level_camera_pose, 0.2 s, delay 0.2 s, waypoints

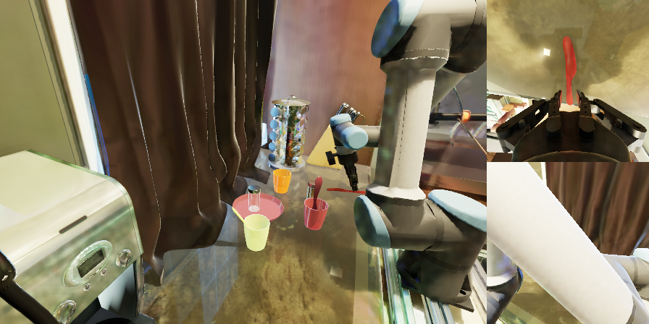R 467 468 882, 33 94 -6, 18 0 98, 32. Camera 504, 0 39 92, 100 -1 0
R617617470533594494518500598032

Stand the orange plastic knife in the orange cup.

R617618470534594494519500598032
